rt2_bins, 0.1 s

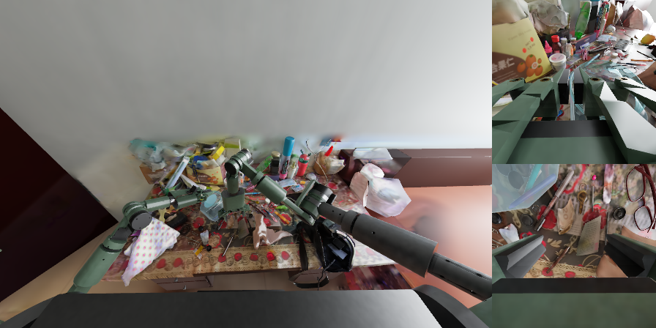R 486 37 87, 1 0 -100, 25 -97 0, 75. L 604 184 140, 64 -61 -47, -70 -72 0, 5. Base. Camera 105 0 733, 79 -2 -62, -1 -100 2

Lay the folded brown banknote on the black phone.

0 128 128 128 128 128 128 0 128 128 128 128 128 128 255 128 128 128
